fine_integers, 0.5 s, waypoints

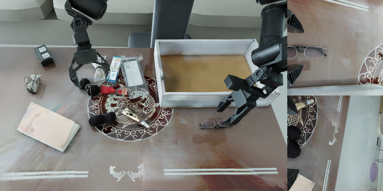R 472 -330 180, 76 24 -60, 29 -96 -1, 94. L 530 177 73, 21 -42 -88, -98 -9 -19, 62. Camera 934 -165 864, -54 2 -84, 0 100 3
47186,-32963,17990,-26612,-3836,-13252,9440,53015,17691,7346,20927,-20047,6812,6211

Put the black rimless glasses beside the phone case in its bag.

47186,-32963,17990,-26612,-3836,-13252,9440,53298,17606,2232,20902,-19999,6912,4894
